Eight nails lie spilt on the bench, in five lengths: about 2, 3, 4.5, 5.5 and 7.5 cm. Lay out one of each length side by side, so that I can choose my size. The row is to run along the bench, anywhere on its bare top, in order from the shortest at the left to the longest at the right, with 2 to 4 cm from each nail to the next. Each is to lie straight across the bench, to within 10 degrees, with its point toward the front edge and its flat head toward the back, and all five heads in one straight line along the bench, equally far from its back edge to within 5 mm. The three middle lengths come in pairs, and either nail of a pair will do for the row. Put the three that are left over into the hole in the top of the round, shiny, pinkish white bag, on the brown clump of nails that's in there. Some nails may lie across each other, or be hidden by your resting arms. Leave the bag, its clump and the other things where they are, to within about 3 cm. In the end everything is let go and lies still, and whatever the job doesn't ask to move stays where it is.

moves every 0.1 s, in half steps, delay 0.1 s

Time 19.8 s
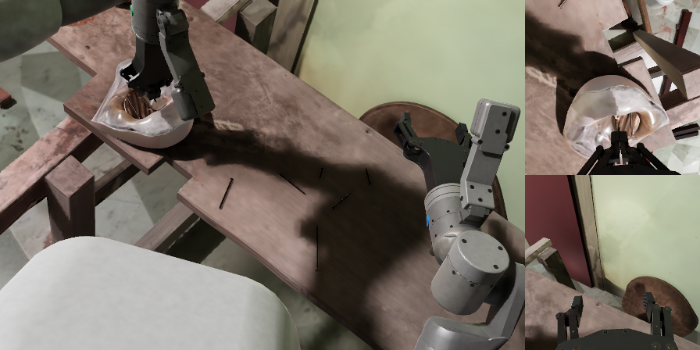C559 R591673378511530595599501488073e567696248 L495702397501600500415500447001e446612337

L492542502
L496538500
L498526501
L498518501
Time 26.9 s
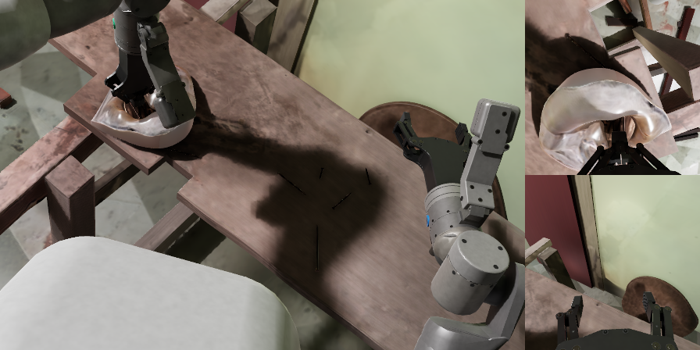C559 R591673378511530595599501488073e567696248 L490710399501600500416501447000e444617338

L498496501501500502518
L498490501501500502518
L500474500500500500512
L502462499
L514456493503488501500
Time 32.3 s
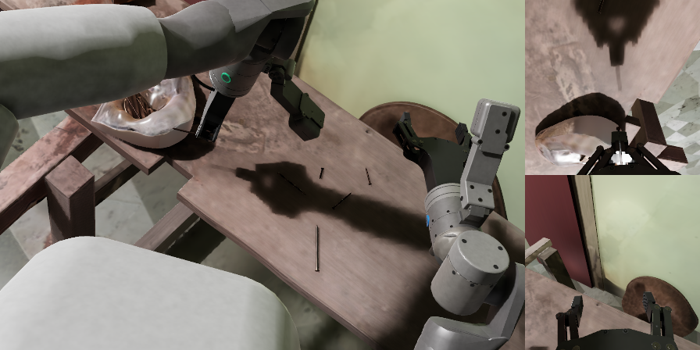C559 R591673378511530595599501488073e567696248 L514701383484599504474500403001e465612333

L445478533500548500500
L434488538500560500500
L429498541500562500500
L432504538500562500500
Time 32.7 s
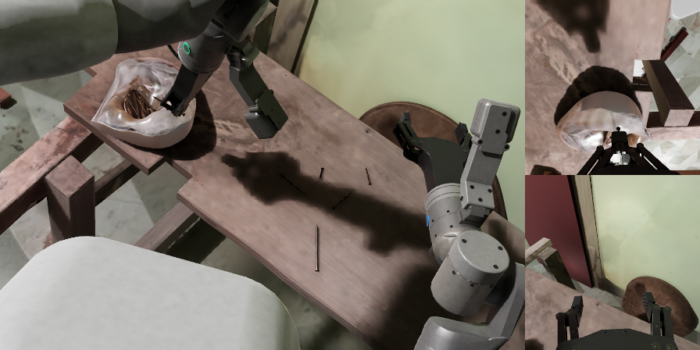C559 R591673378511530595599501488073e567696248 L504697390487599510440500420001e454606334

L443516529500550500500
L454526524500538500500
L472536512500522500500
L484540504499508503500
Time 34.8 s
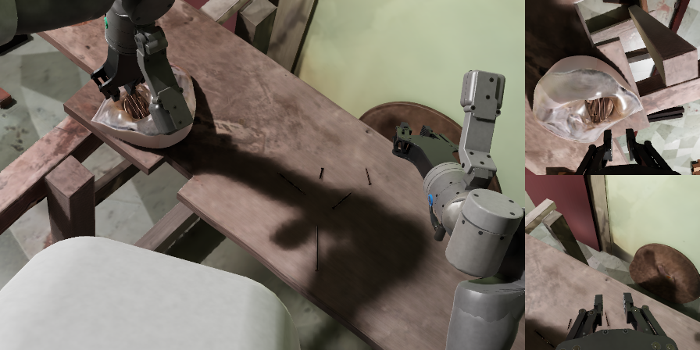C559 R586682379502556583600504495025e589685255 L485699395492599511419500442018e434606334

R505526502473494496500e577424528 L426480488494486497500
R509510504485498497500 L457486491496490497500
R505510506485498497500 L457488491495490496500
R496522502479496499500e535446529 L443486485495488494500
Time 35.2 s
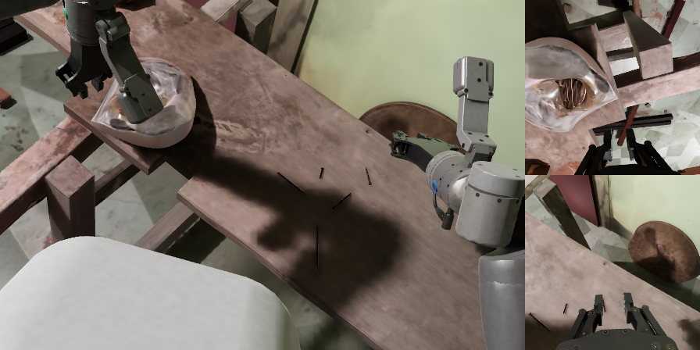C559 R586687379500569573600503498025e603673259 L474696393494600508424500435018e425604332

R500520504478494498500 L426484487495486494500
R507510505485496497500 L456490489495492496500
R501514506483496498500e522446529 L456490489495490496500
R497524504476496497500e524428537 L443488485494488497500
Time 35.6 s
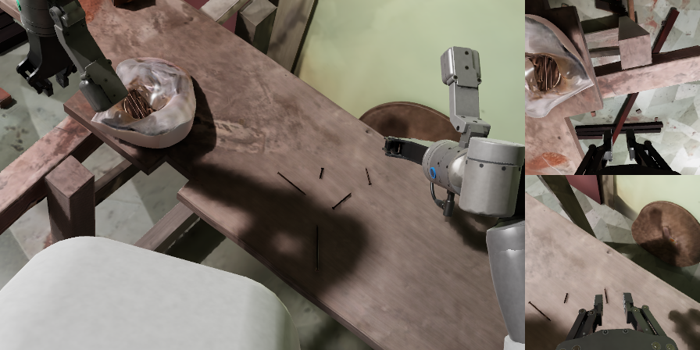C559 R585692379496578562600503502025e608663265 L462694391497600504430501429018e416603328

R505520506477496494500 L435488488494488497500
R505522509474494493500 L454490490495490496500
R497532506466492495500 L464492492497492495500
R497532508465490493500 L481496494
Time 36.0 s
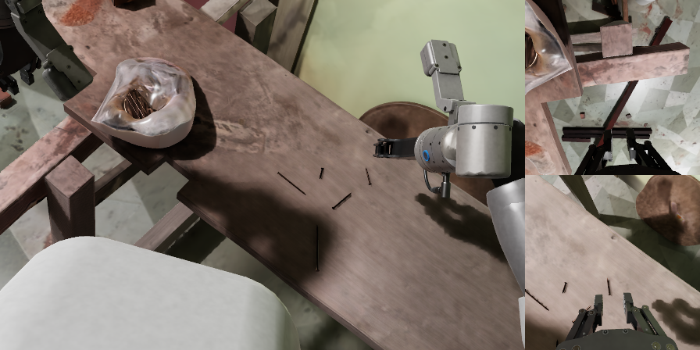C559 R583699379495590544600503506025e610649275 L451692389500600501435500424018e409603324

R506530511466492491500 L495498496
R507530510468494490500 L503498496
R512522510474494489500e433404571 L503500496
R513516507481494490500
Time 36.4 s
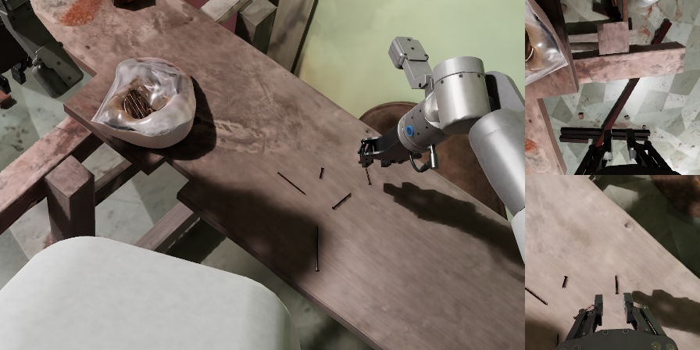C559 R580707379494598520599503512025e603628289 L450691389501600500436501423018e407604323

R515506508491498491500
R509508504494500497500
R503512501495498498500
R503514501494498497500
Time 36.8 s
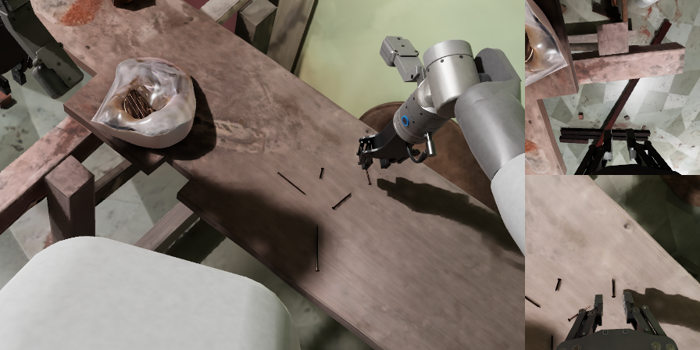C559 R581710380497599512599501514025e594620297 L450691389501600500436500423018e407604323

R501514502494500497500e465490520
R505510502495498496500
R506506503
R504508503
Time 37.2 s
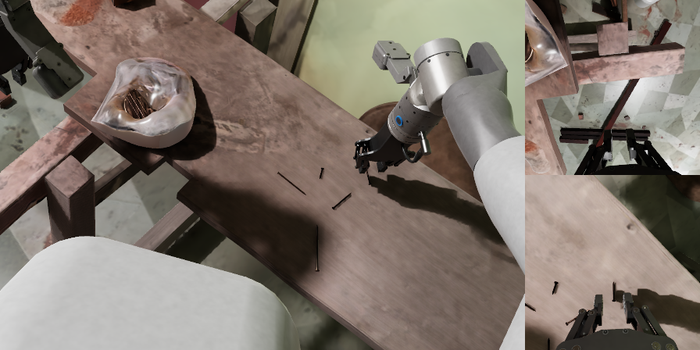C559 R581713380499600509599500515025e589619300 L450691389501600500436500423018e407604323

R500508500e488494506
R499506498e489492506
R505496502
hold
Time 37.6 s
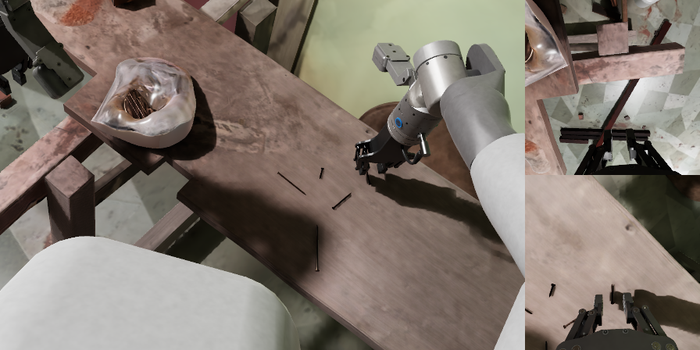C559 R582714380499600508599500515025e588619301 L450691389501600500436500423018e407604323

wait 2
R500506500500500500495
R500514500500500500495
R499520498498500501494
R501522497498500501494
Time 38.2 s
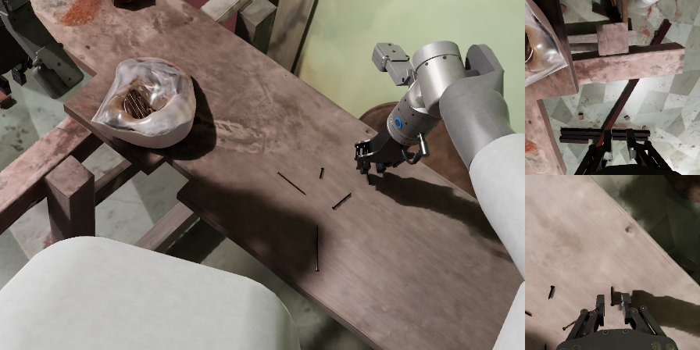C559 R582715381499600509599500516021e588619301 L450691389501600500436500423018e407604323

R501520497500502500494
R501518497500502500494
R498514496498500501494
R499510498498500501495
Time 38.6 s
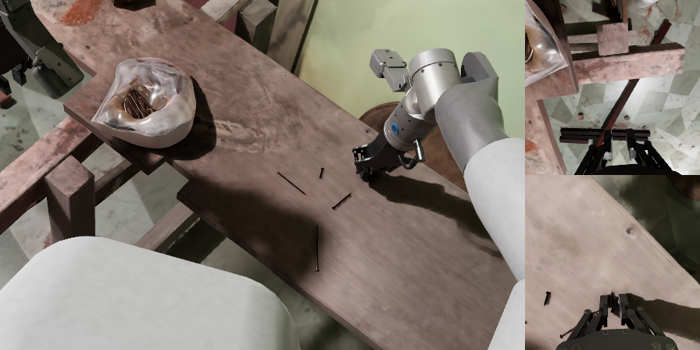C559 R582718381499600509599500515012e587621301 L450691389501600500436500423018e407604323

R498510496500500500495
R498508496500500500495
R495508496498500501495
R495506496
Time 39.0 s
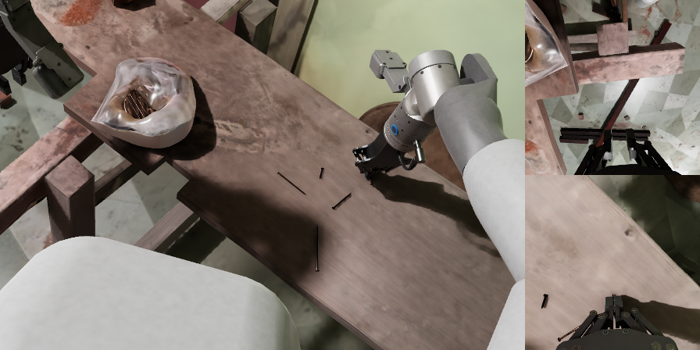C559 R582718381499600509599499515002e587621301 L450691389501600500436500423018e407604323

R498502496
R498500496
R498488496498500501507
R500478496
R501470502
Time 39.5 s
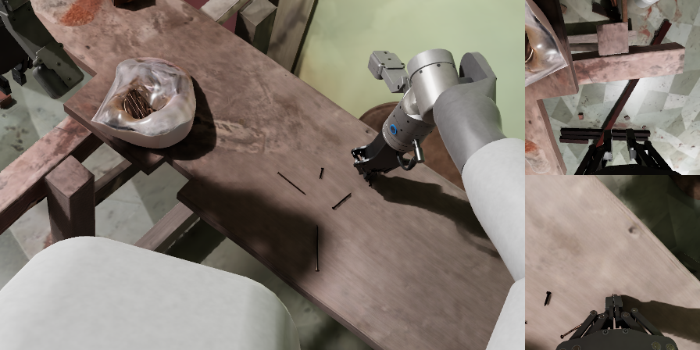C559 R581718380499600508599500515001e587621301 L450691389501600500436500423018e407604323

R502470504
R502482504
R502492504
R501496502
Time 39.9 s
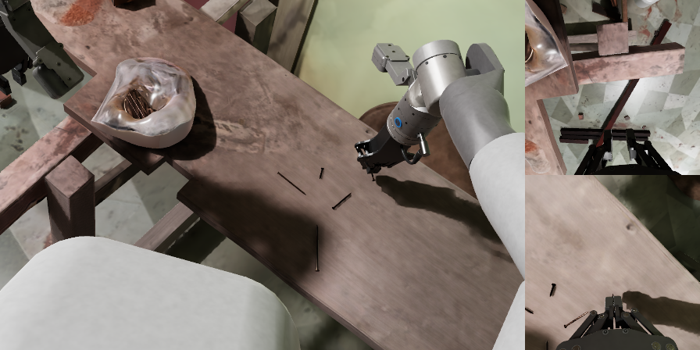C559 R581714380499600508599500515001e588619301 L450691389501600500436500423018e407604323

R501496502
R501496502
R501496502
R501496502
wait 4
R495498498500490500500
R487494497500480500500
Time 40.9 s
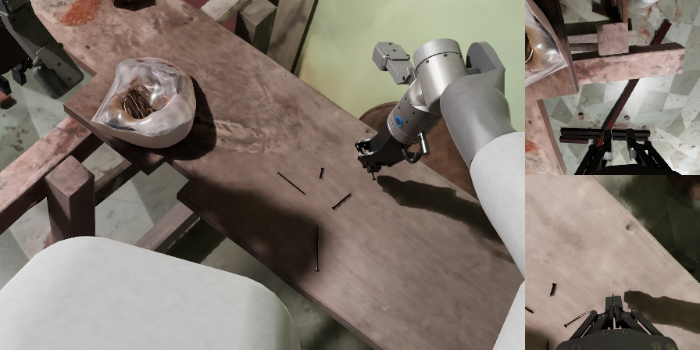C559 R581713380499600508599500516001e588618301 L450691389501600500436500423018e407604323

R470490495500460500500
R458488493500442500500
R450486490500432500500
R452486489501428497500
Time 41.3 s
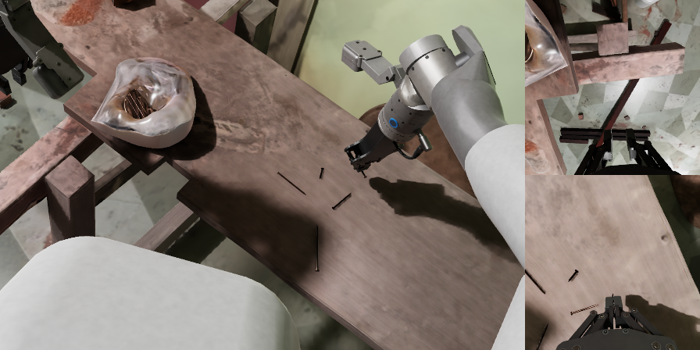C559 R575711379495600507588501548002e586614301 L450691389501600500436500423018e407604323

R452490489499428498500e492494502
R451496487499428498500e499508503
R440502488499430503500
R443504485498430501500
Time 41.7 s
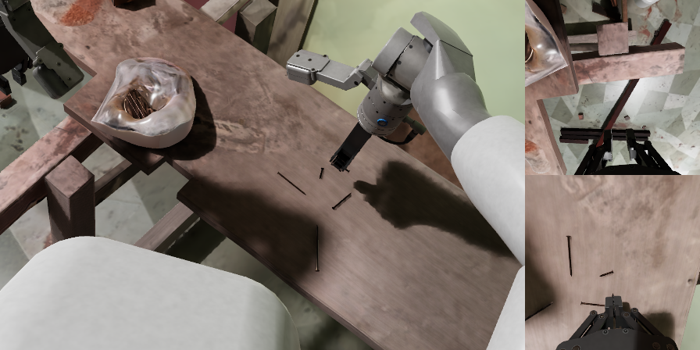C559 R565709378493600505551499586002e583612302 L450691389501600500436500423018e407604323

R448502486498428501500
R451502487498428501500e487518509
R452502491499430498500e487522509
R440506488499430503500
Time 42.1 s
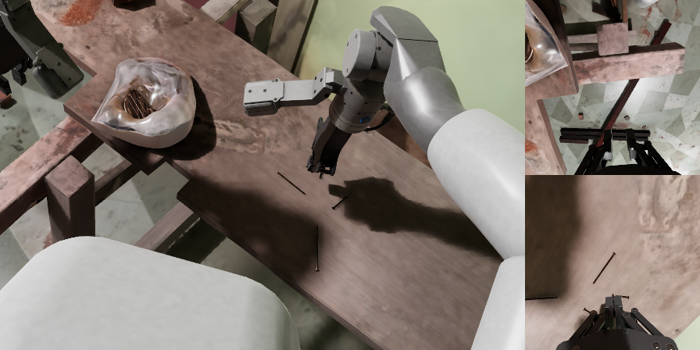C559 R555709376493600501500500600002e579612304 L450691389501600500436500423018e407604323

R443510486498428501500
R448514486497428499500
R449522488499430498500
R451528487500430500500e469530514
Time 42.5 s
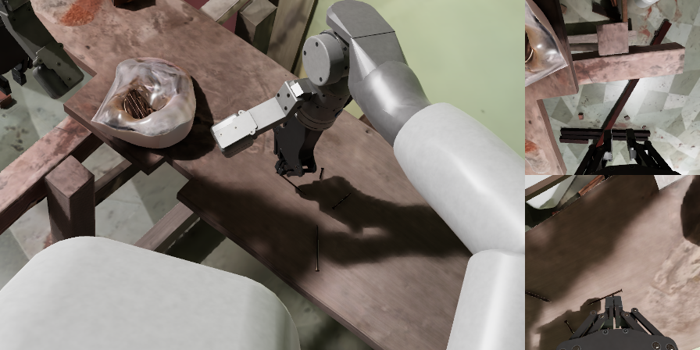C559 R543710374493600496450500586002e574615306 L450691389501600500436500423018e407604323

R460530489498442501500e474534511
R463530490498456501500
R478524493499474498500
R490518494497490499500
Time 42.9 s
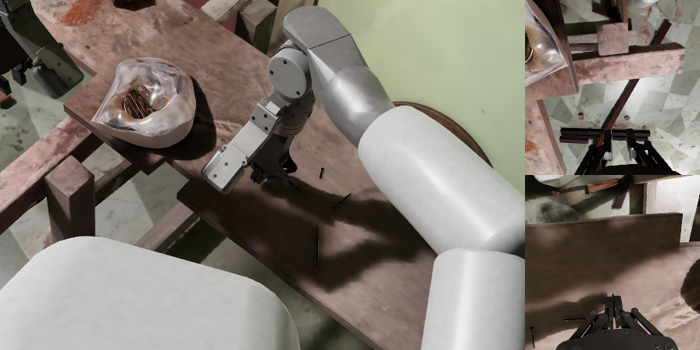C559 R536715372495600494421499561002e568620308 L450691389501600500436500423018e407604323

R501512497
R501508497
R501504497
R501504497
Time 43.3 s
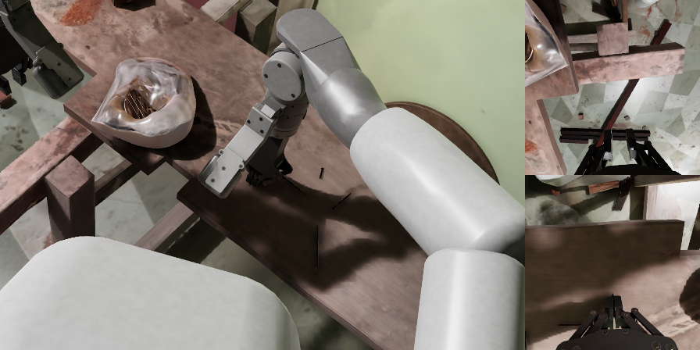C559 R535716372495600494420500560002e567621309 L450691389501600500436500423018e407604323

R503504496
R500504496
R501504497
R501504497
hold
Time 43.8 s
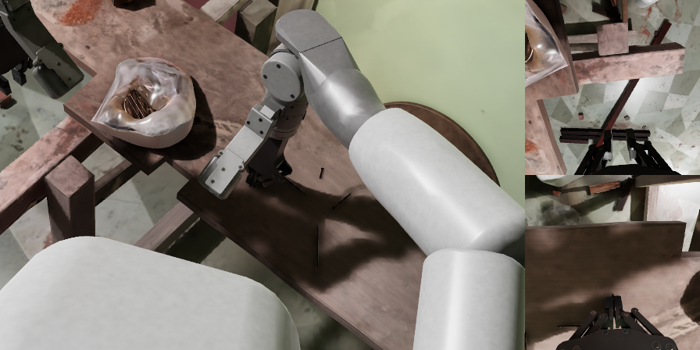C559 R535717372495600493419500559002e567621309 L450691389501600500436500423018e407604323

hold
hold
R500498500500500500517
R500496500500500500517
R500492500502498499512
